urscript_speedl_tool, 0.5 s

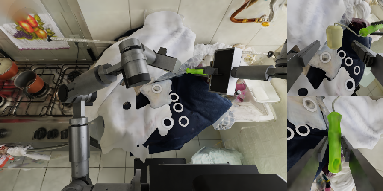R 246 500 390, -38 72 58, 8 -60 80, 25. L 97 465 392, 42 78 47, 86 -16 -49, 59. Camera 893, 0 88 47, 100 0 0

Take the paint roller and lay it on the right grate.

speedl(in_tool([0.000, 0.000, 0.000, 0.00, 0.00, 0.00]), a=5) # right
rq_move(217) # right
speedl(in_tool([0.002, -0.006, 0.052, 0.02, 0.02, 0.00]), a=5) # left
rq_move(94) # left
